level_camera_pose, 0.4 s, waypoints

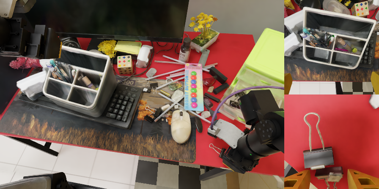R 235 526 106, -2 100 2, 68 0 74, 39. L -256 246 276, 5 89 45, 99 1 -13, 93. Camera 542, -6 85 52, 100 7 0
R559631276498600502568500574039 L436561319505589545599501487093

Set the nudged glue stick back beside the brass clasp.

R554621278498600502570500571038
